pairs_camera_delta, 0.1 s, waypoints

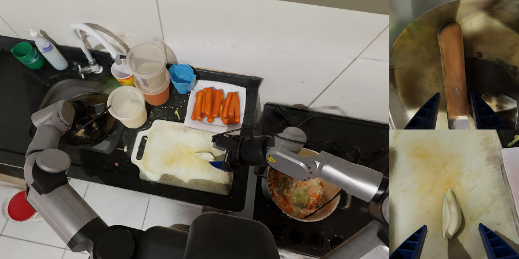R 74 90 857, -62 12 78, 28 -89 35, 62. L -465 -69 1082, 6 -6 100, 30 95 4, 37. Camera 1026, 0 -36 -93

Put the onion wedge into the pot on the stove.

R: position x=+0 y=+0 z=+0 rotation rx=+0.1 ry=+0.0 rz=+0.1 grip=+1 | L: position x=+0 y=+0 z=+0 rotation rx=+0.3 ry=+0.1 rz=-0.2 grip=+1
